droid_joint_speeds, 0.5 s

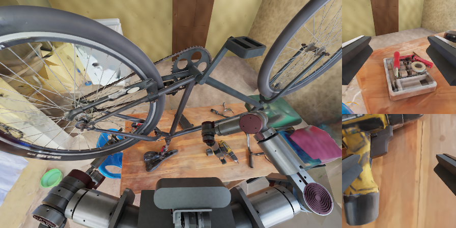R joints 19 101 -52 -76 121 70 162, 328 -336 75, 10 -49 -86, -98 -19 -1, 83. L joints 104 76 -82 -103 17 4 -31, 493 374 153, 90 -41 -15, -41 -91 0, 66. Camera -60 46 1019, 64 -1 -77, -1 -100 1

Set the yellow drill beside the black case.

[-0.11, -0.03, -0.02, 0.28, 0.00, 0.07, -0.21, 0.00, 0.00, 0.00, 0.00, 0.00, 0.00, 0.00, 0.00, 0.20]
